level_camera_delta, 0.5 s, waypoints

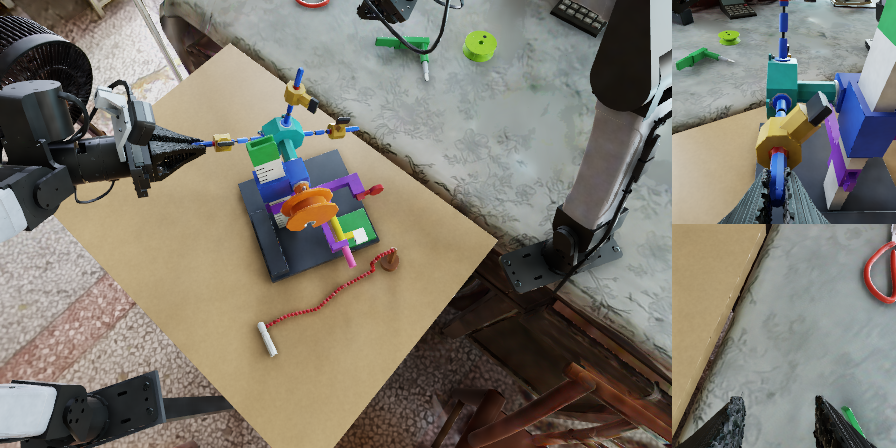R 43 526 610, -63 72 30, 41 -3 91, 36. L -210 510 321, 90 29 32, 34 -2 -94, 8. Camera 709, -2 93 37, 100 2 0

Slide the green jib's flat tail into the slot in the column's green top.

R565567524492462496499 L544431516502500500497
